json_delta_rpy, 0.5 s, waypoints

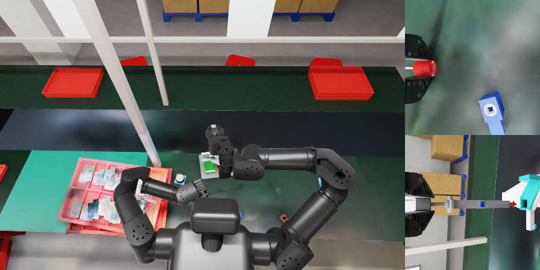R 479 -4 471, 87 14 -48, -15 99 0, 20. L 302 90 21, 22 12 -97, -50 87 0, 24. Camera -89 12 1319, 53 3 -85, 3 -100 -2

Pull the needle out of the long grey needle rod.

{"right": {"grip": 0.00}, "left": {"position": {"x": 2.2, "y": 0.2, "z": 0.3}, "rotation": {"roll": 0.1, "pitch": 0.2, "yaw": -0.1}, "grip": 0.34}}
